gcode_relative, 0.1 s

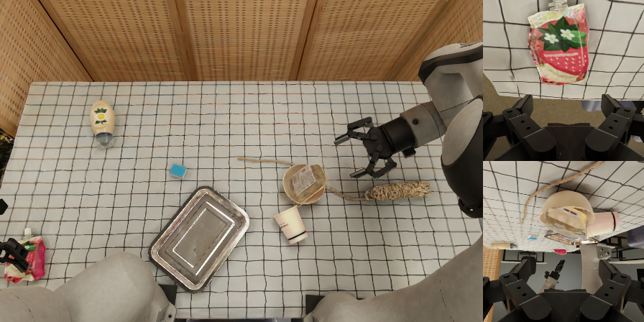R 378 -235 153, -33 83 -45, -92 -38 -2, 85. L 66 556 91, -44 -12 -89, 18 -98 4, 85. Camera 62 5 866, 38 2 -93, 7 -100 1

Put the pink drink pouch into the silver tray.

T1 G91 G1 X0.0 Y0.0 Z0.0 A0.0 B0.0 C0.0 S85.0
T2 G91 G1 X-0.5 Y-0.1 Z0.4 A0.0 B0.0 C0.0 S84.7
